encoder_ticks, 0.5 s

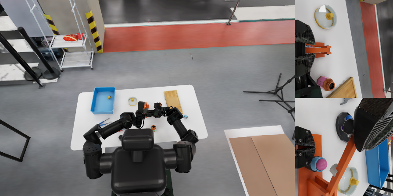R joints -32 -25 37 -63 -10 3 54, 523 -56 21, 22 82 -53, 96 -26 0, 0. L joints -44 23 -65 -106 80 31 68, 519 -43 142, 76 -17 -62, -23 -97 -1, 20. Camera -188 -29 1405, 54 -4 -84, -6 -100 1
1687,1762,2470,1332,1935,2084,2663,0,1544,2313,1309,846,2961,2403,2816,20

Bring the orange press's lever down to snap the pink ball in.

1694,1759,2476,1341,1941,2093,2663,0,1631,2352,1239,835,2790,2279,2754,19
